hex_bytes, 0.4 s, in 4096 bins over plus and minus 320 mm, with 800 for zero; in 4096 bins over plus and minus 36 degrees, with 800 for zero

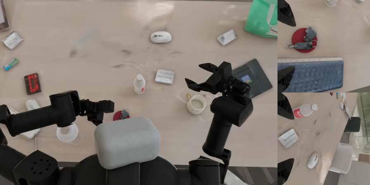R 242 1023 478, -61 50 61, 71 2 70, 92. L -126 1202 298, 50 87 -1, -2 0 -100, 92. Camera 1274, 0 94 34, 100 0 0

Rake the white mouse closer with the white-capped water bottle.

9A7647A04AE76E65B8000800800800800800800000
